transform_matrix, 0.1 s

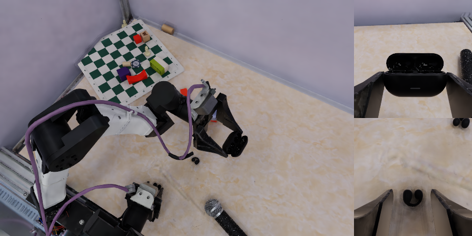R 181 90 41, 94 8 -33, 9 -100 3, 44. L 364 -41 205, -9 -99 12, -100 9 2, 69. Camera 142 -5 753, 35 19 -92, 49 -87 1
right matrix: 0.331 0.093 0.939 0.181 0.055 -0.995 0.079 0.090 0.942 0.025 -0.335 0.041; gripper: 0.044
left matrix: 0.029 -0.995 -0.091 0.364 0.122 0.094 -0.988 -0.041 0.992 0.018 0.124 0.205; gripper: 0.069

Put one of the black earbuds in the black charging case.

right matrix: 0.355 0.100 0.930 0.189 0.058 -0.995 0.085 0.090 0.933 0.024 -0.358 0.022; gripper: 0.043
left matrix: 0.028 -0.995 -0.091 0.364 0.122 0.094 -0.988 -0.041 0.992 0.016 0.124 0.205; gripper: 0.028
